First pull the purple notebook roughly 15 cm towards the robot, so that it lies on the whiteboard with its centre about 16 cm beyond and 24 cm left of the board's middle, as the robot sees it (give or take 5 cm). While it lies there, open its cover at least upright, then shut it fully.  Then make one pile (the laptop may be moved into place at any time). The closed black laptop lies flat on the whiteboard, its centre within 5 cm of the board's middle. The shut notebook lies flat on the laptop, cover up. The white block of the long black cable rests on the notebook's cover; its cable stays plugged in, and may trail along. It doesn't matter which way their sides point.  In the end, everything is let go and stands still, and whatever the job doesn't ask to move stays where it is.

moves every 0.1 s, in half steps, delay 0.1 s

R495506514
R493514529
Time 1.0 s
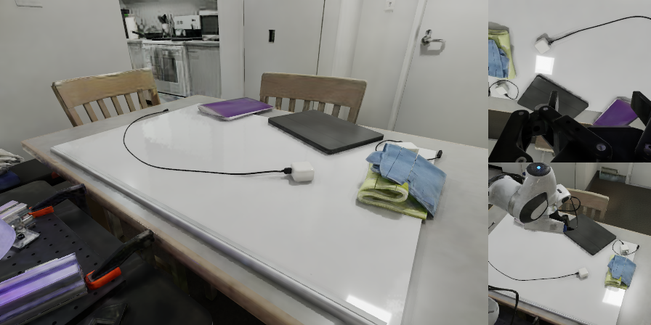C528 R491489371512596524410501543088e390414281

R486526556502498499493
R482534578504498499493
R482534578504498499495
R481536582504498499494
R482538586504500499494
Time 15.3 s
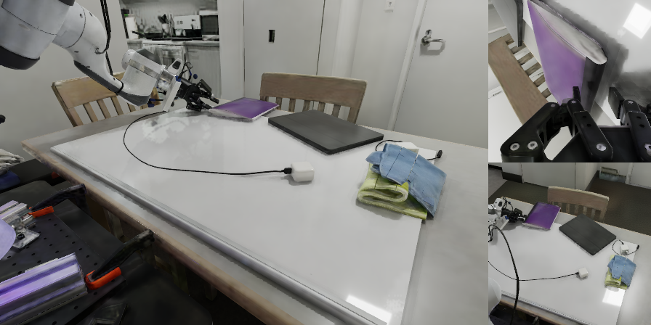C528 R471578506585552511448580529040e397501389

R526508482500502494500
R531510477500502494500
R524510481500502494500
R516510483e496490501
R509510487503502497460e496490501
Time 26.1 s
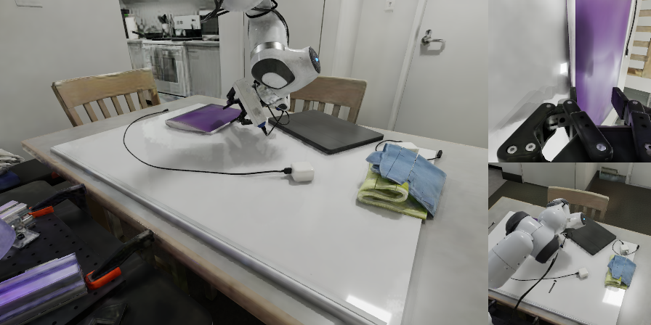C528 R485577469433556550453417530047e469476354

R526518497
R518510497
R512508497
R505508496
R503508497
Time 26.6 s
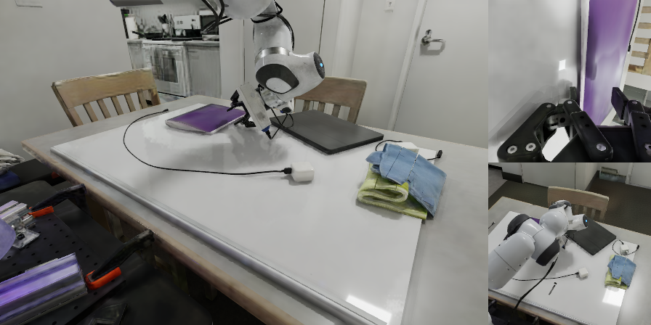C528 R488578469434554551453416528047e470479354

R503508497
R501502498
R499496498
R493496504
R488494510497498497500
R481494515497496497500
R475494521497494497500
R473494524497492497500
R475494523498492499500
R478492518498494499500
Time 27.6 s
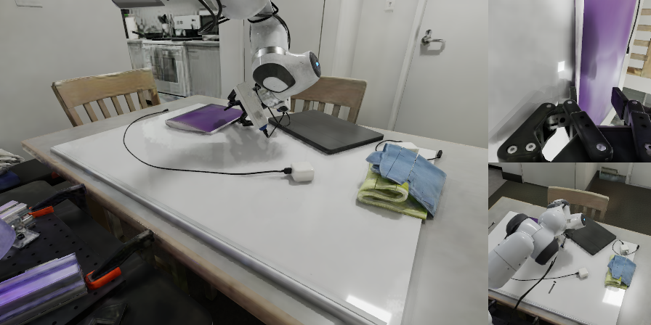C528 R485578471433555550452416526047e469479355

R477490515
R474486511
R472480512
R468472513
R466464513
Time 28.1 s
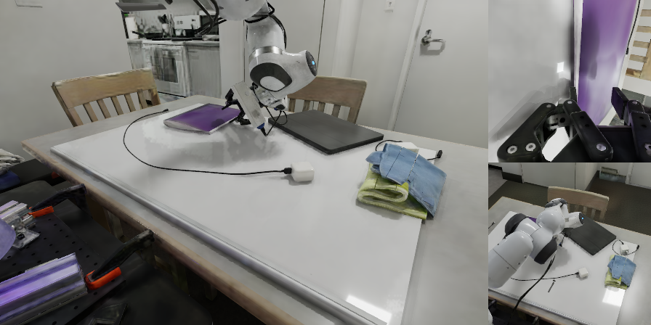C528 R483578473433555550451417525047e468480357

R461450515
R456440514
R448416506493500498491
R443398497491502496491
R435384497483502484487
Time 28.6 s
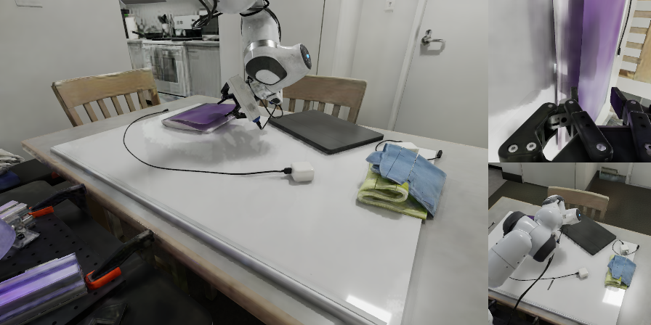C528 R479572477432554549450416523041e466475358

R427376499475502470493
R414382505470502459488
R404392506466502451493
R403414502465502449495
R410432498465504449500
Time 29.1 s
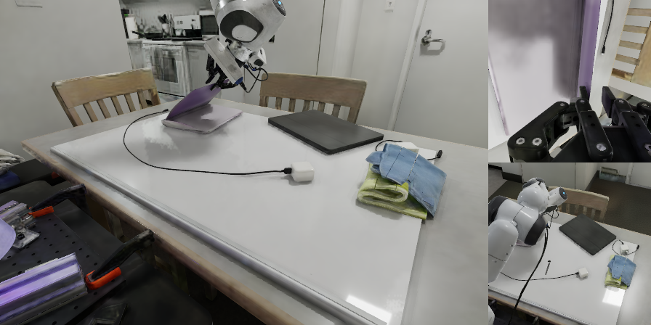C528 R467553485443569544437429531024e456456360

R433454489472504458500
R438466492475506461500
R442474493475506463500
R447480496478506465500
R448482500481506468500
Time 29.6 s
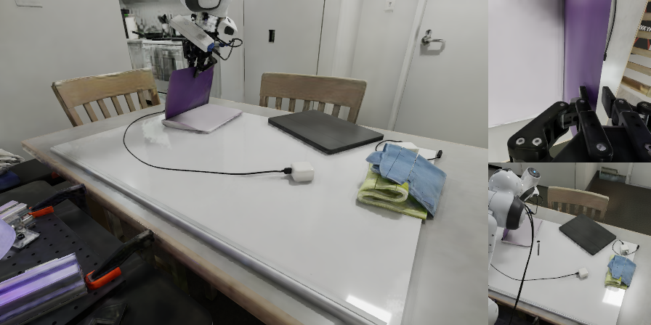C528 R452545490462587532422451539024e440444365

R454484498484506471500
R464486497485506477500
R474486497488506480500
R482484497491504484500
R490484494492504486500
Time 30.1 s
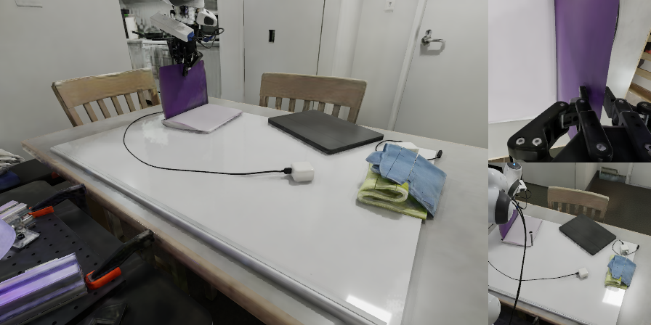C528 R443545493475593525416466543024e430442369

R492484494492504488500
R490486494493504489500
R486486494493504489500
R482486495493504489500
R486488494493504489500
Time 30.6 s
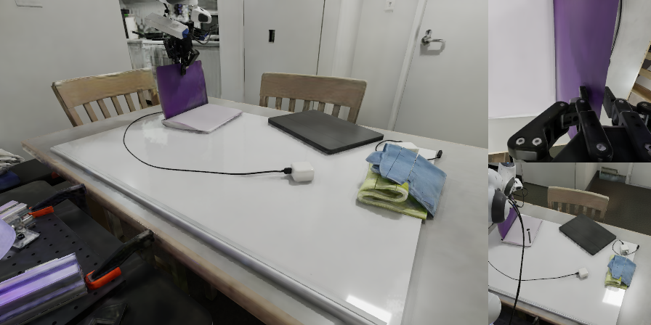C528 R441544494480595523415471544024e427442370

R492488492493504491500
R497488488495504495500
R501488487495504495500
R501488487495504497500
R501488487495504497500
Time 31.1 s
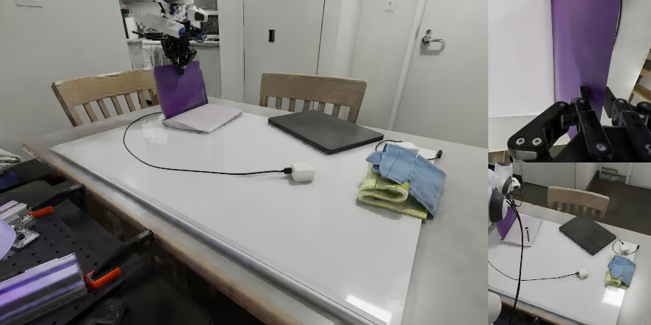C528 R440544495482596522414474544024e426442371

R497488488
R495488489
R495490491
R498496492
R500500492
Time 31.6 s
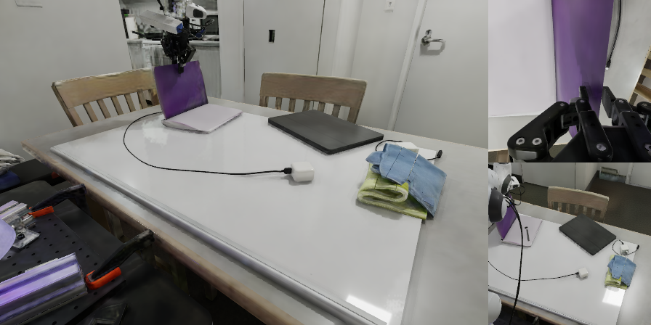C528 R440543494484596521415476546024e425441370

R500504494
R500504494
R499502496
hold
hold
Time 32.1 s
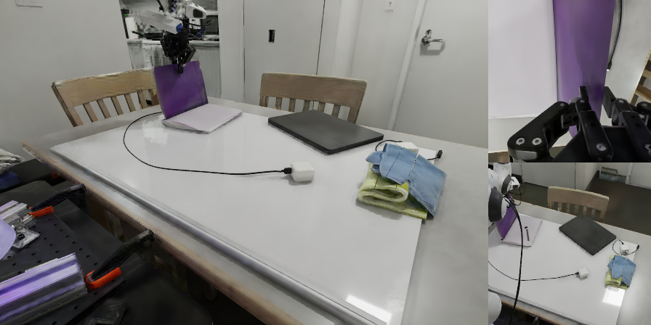C528 R440543493484597520415476546024e425441370

hold
hold
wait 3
R515500496504500507500
R530500488508500512500
R553502475515500525500
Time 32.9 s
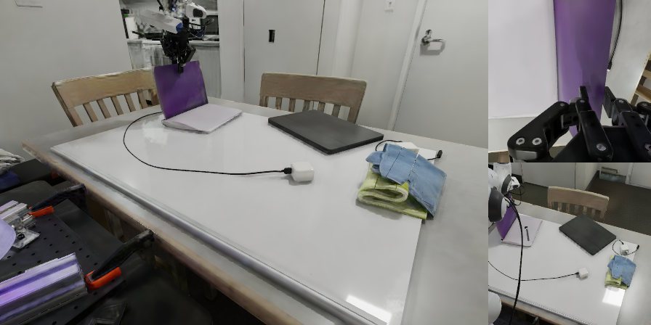C528 R441543493484597520415476546024e426440369

R567502465520498536500
R556498468517498533500
R556504468519498532500
R548508470522498535500
R533510478520498534500
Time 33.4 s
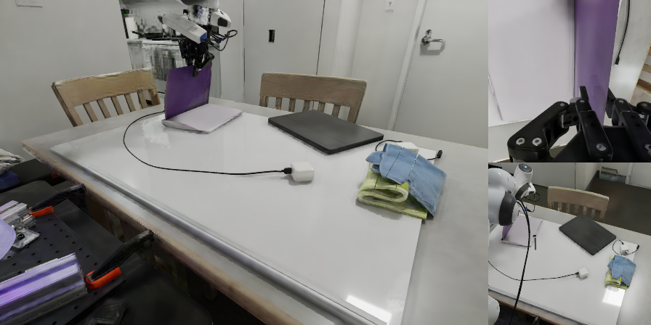C528 R454545486469591528420459544024e436440364

R542522478520498536500
R547532481523498539500
R539532489523496537500
R543540492524498541508
R545546496526498543508
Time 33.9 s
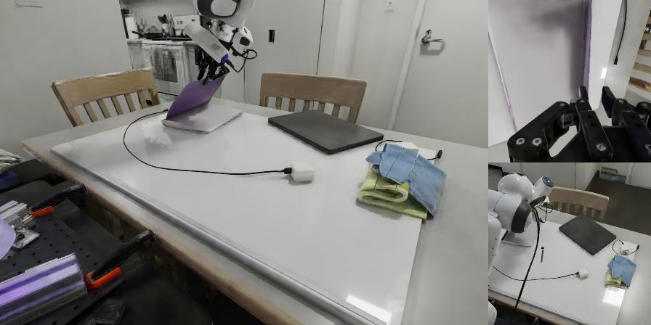C528 R464550477453581536429442540025e447443359

R538538508525498539506
R542544516528500540507
R545550519531500543507
R536540525527500538500
R545548529522502527500
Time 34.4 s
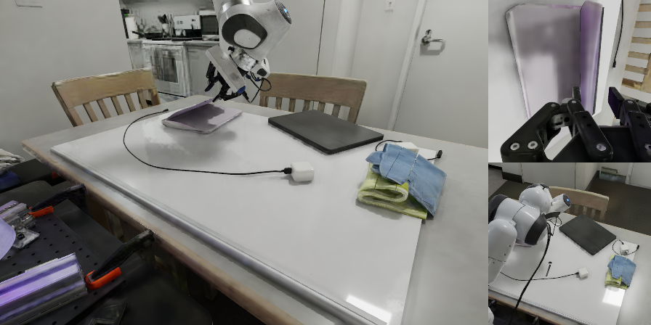C528 R471561471438566542443425534039e459455356

R550554532519502517500
R541538536516502512500
R541534530513502511500
R544532523512500507500
R549528513510500506500
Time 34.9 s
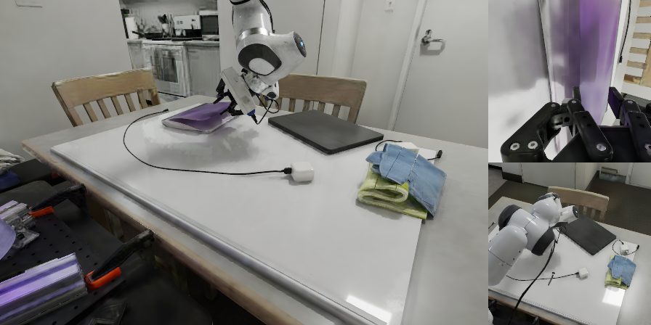C528 R477571472434559546449419530039e465468357

R553526504509500504500
R555506497503498495508
R555484495499498488508
R568468492499504482517
R581460486500512477511
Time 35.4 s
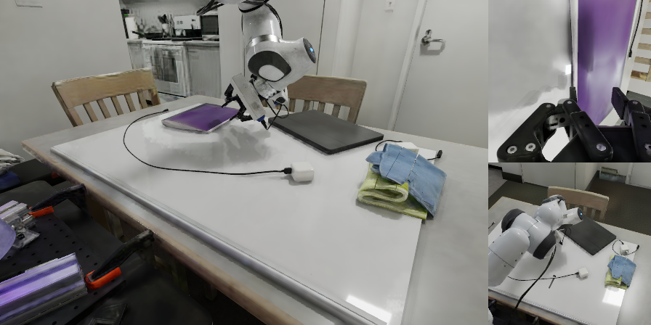C528 R484574471436561547447421530049e467472357

R586460480500518477509
R588464472500522477512
R588468465500524477512
R586472464500526477512
R586474466500526479517
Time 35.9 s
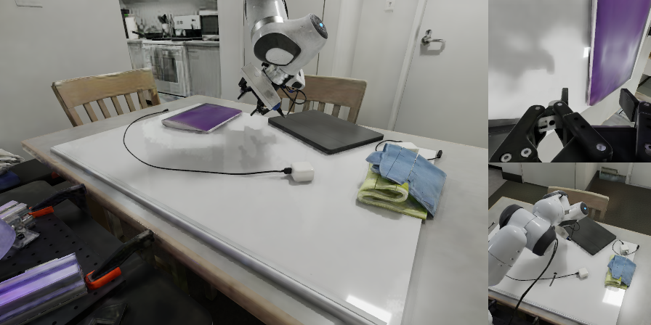C528 R501569468452570552438430537068e466464354

R586474466502528479512
R585474468504526478509
R585480468505526480500
R587484468505524480500
R591488469505522480500
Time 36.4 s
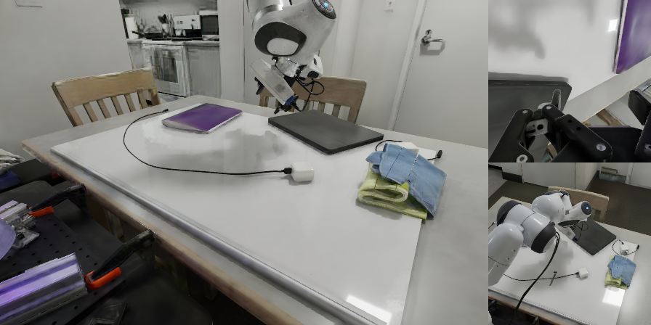C528 R518566462473577558435441548083e465458350

R564490478505516486500
R565494480505516486500
R573498480506518484500
R585500477505520482500
R567500481505514486500
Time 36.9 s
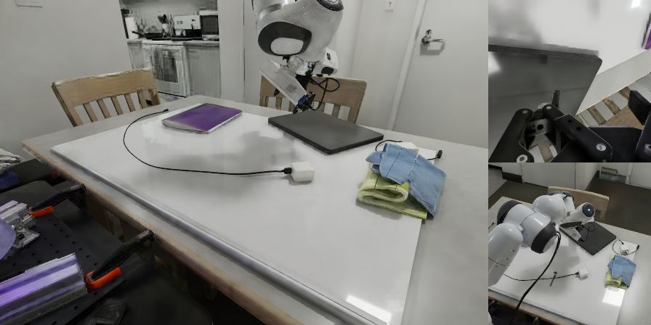C528 R532565457489579561435448556083e466456349

R571504480505516486500
R580506482506518486500
R592508481508520483500
R573512488507514488500
R580516488506516486500
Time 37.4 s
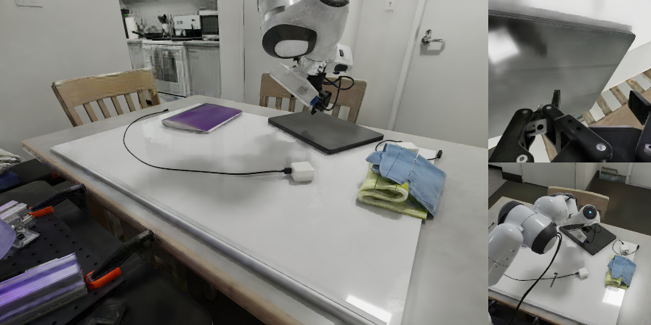C528 R545565452504579561436456563083e466457348

R591516492508518483500
R605518490507520481500
R586518495508516485500
R590518494508516485500
R595518492508518483500
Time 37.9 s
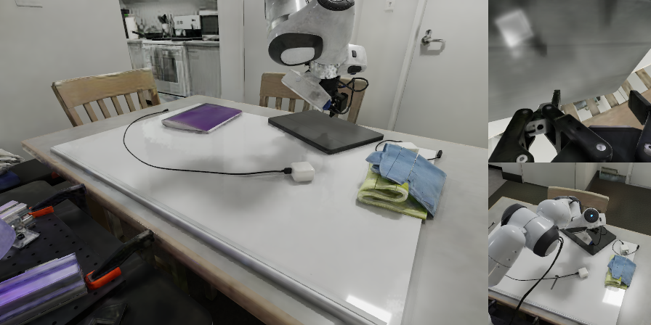C528 R558566447519578560439462569083e468461348

R607518489507520479500
R590518494508516483500
R592522493508516483500
R597522492507518481500
R603522488507520479500
